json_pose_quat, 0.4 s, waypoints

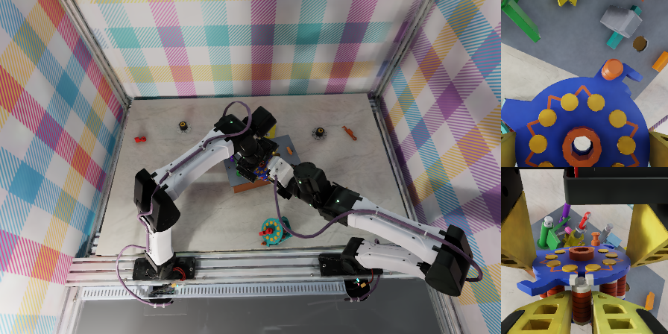R 242 -58 211, 69 55 -47, 72 -61 34, 12. L 273 -25 204, 13 -34 -93, 73 -60 32, 83. Camera -162 21 959, 49 -1 -87, -2 -100 -1
{"right": {"position": [0.242, -0.058, 0.211], "rotation": [0.070, -0.739, -0.437, -0.508], "gripper": 0.012}, "left": {"position": [0.273, -0.025, 0.204], "rotation": [0.182, 0.895, 0.407, -0.012], "gripper": 0.083}}

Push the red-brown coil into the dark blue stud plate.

{"right": {"position": [0.246, -0.056, 0.205], "rotation": [0.067, -0.741, -0.435, -0.508], "gripper": 0.000}, "left": {"position": [0.269, -0.029, 0.206], "rotation": [0.188, 0.895, 0.403, -0.026], "gripper": 0.042}}
